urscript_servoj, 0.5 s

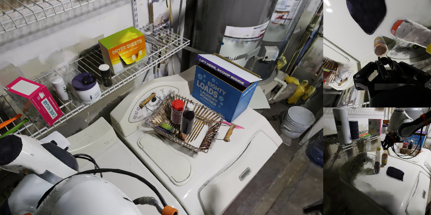R joints -6 5 12 -121 -21 141 56, 628 25 197, 29 -17 -94, 58 82 3, 30. Camera 138 -9 908, 48 -45 -75, -68 -73 0
servoj([-0.1110, 0.0823, 0.2014, -2.1062, -0.3673, 2.4629, 0.9724])
rq_move(166)

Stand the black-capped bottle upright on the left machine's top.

servoj([-0.1109, 0.1062, 0.1955, -2.1288, -0.3911, 2.5104, 0.9948])
rq_move(254)
